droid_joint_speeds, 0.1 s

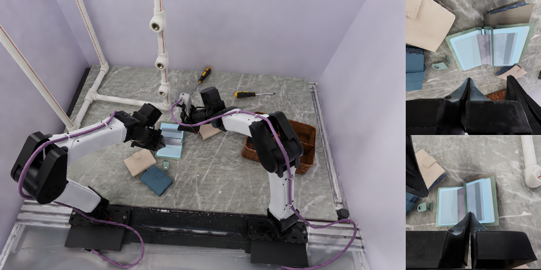R joints 35 116 73 3 -44 -26, 344 67 93, 5 89 -46, 99 -9 -7, 0. L joints -32 82 51 -41 -6 -109, 263 127 89, 33 -7 -94, 92 -19 33, 0. Camera -180 -46 910, 52 2 -85, 7 -100 2

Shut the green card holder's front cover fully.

[-0.03, 0.11, -0.01, 0.13, -0.02, -0.01, 1.00, 0.03, 0.05, -0.04, 0.10, 0.01, 0.03, 1.00]
